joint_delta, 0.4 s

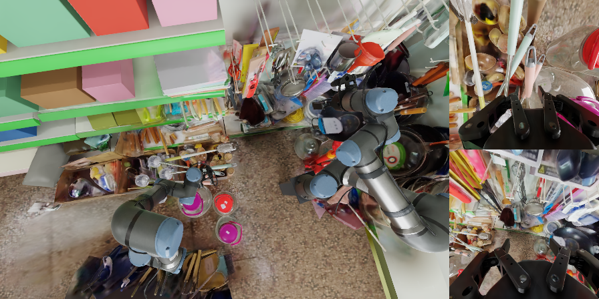R joints -72 -55 -113 -77 81 16, 376 -540 817, 44 -2 -90, -2 -100 1, 88. L joints -124 -117 -134 -19 91 54, 273 139 324, 0 1 -100, -100 -2 0, 45. Camera 144 12 1637, 20 -7 -98, -32 -95 0

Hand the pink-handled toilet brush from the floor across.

L492416511567503491499
